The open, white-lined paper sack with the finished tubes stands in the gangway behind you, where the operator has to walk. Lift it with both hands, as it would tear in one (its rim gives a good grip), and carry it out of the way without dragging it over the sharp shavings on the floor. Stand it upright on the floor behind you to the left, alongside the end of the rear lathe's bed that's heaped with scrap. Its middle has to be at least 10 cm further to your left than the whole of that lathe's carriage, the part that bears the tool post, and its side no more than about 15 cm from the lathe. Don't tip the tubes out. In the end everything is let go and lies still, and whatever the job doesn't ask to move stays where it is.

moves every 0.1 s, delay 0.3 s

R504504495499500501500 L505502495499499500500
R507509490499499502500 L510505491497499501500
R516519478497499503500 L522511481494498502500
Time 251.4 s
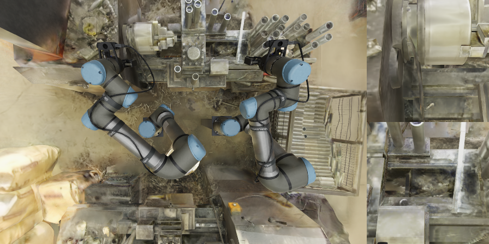C593 R594691322498585552600500504088 L427695320502588548600498501088

R522525470496498504500 L530515474493497502500
R531535458494499505500 L542523464492496503500
R535541453493498506500 L548527460492496503500
R537545448492498505500 L552533458492497503500
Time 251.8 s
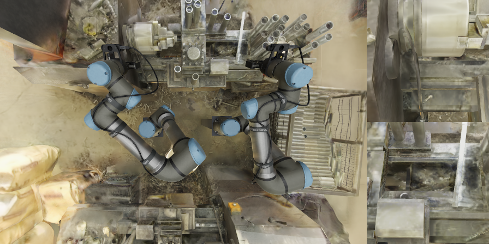C593 R599696316495587549600503505088 L434699314499590543600499503088

R537545448492498505500 L550534458494497503500
R536545446492499504500 L549538458495497503500
R535545446493500505500 L548539459496497502500
R532546445494500505500 L546542459497498501500
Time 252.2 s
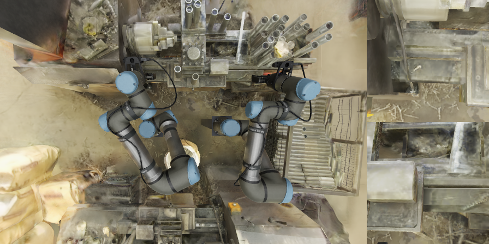C593 R612712298488591541599510507088 L452710300494594533600503507088

R531546445494500506500 L545543459497499500500
R528546443495500506500 L543545458498499500500
R526546442496501506500 L542546458497499500500
R521546440497502506500 L539547456497499501500
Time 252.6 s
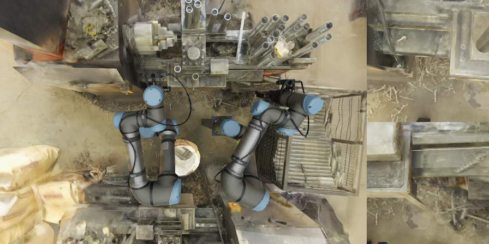C593 R624728279482593533598517506088 L469725285492595529599506510088

R518546440498502505500 L537547455497499501500
R513546439499502505500 L534548452497499501500
R510547438500502505500 L532548450497499500500
R504546438500502504500 L527547448497499501500
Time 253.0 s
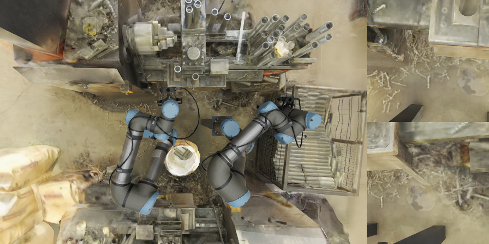C593 R633745257476593529597524504088 L484742269491596525599507511088

R501547437500502503500 L524547447497499501500
R494547437501502502500 L519546445497499502500
R491547437501502502500 L516546444497499502500
R485546439 L511545442498499503500
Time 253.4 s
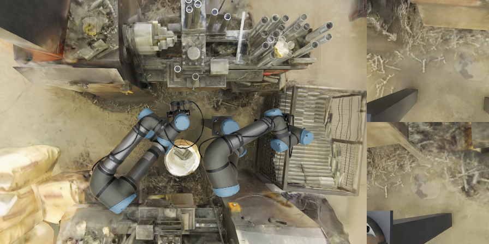C593 R636761235472591529596529502088 L495759251490597522599508512088

R482545439501502501500 L508544441498499503500
R475545441501502500500 L503543441498499502500
R472545442501502499500 L500543441498498502500
R467544445500501498500 L495543441
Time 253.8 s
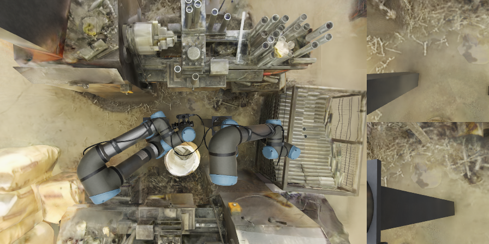C593 R632778212471591531595530500088 L500775230487597518599511513088

R464543445500502497500 L493542440500498502500
R459542447499502497500 L488541440500498501500
R457542449499502496500 L486541439
R454540452498502496500 L481541440499498499500
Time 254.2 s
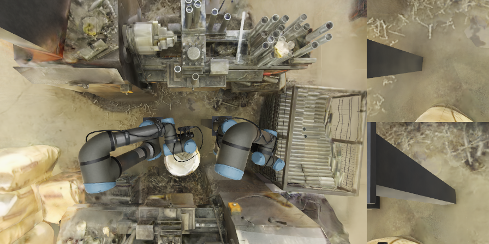C593 R621794192474591532596528498088 L499791208484597517598513515088

R452539453497502496500 L479541440499498498500
R448537454495503496500 L476540440498497498500
R447537455495503496500 L474540440498498497500
R444536457494503496500 L472539440497498497500
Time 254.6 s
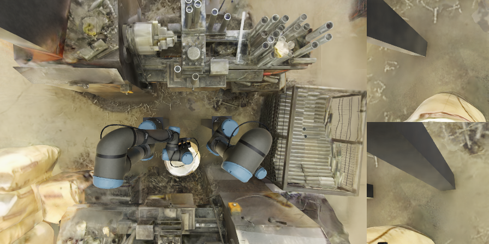C593 R605809173480593531597523495088 L494806186485598515598513517088

R444535458494503496500 L470538440497498496500
R442533458492503496500 L469537440496498496500
R442533458492503495500 L468537441495498496500
R440533460491502496500 L467537442495499496500
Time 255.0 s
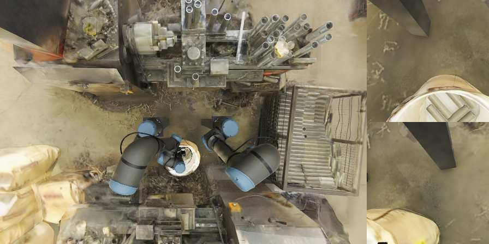C593 R586822157486596525598517490088 L484820164488599512598509520088

R440534461491503496500 L466536443495499496500
R440534463491502496500 L465536443495499496500
R441534464491502495500 L466536444495498496500
R448530468492501495500 L470532451496498496500
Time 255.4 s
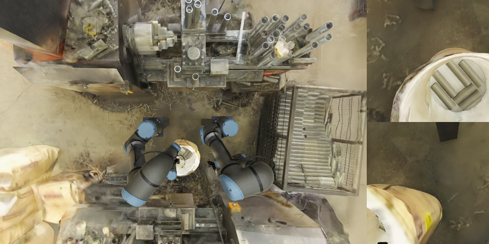C593 R565834142492599514598510485088 L472833143494600506598505521088

R455527472492501496500 L474528457498498496500
R469519480494500497500 L483520470
R477514486495500498500 L488515477
R490507493 L495507490
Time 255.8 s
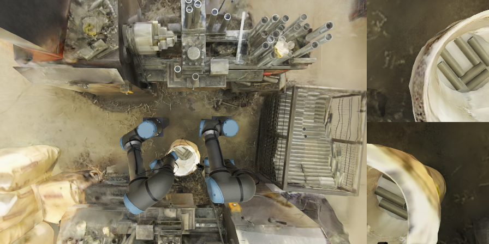C593 R546845130498600504598503482088 L462845125499600501597501523088

R495503496 L497504496
R500500499
hold
hold
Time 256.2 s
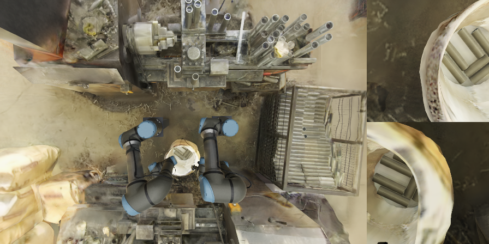C593 R540849126500600500598500482088 L459849119500600501597500523088

hold
R500509500 L501508498499499499500
R500518501500498500500 L501517496499498499500
R500539503500497500500 L501535492500496500500
R500552503501496500500 L501547491500496500500
R500564503501497500500 L501558492500497500500
R500565503 L500560496500498500500
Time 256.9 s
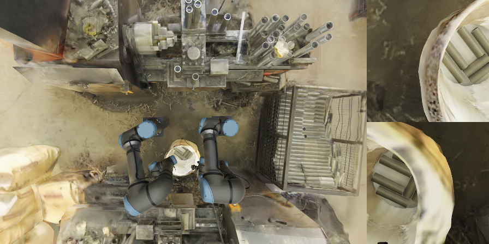C593 R540854126500600500599500484088 L459854118500600500597500526088

R500560503 L500555498
R500553502 L500548499
R500543501 L500538499
R500538501 L500534500
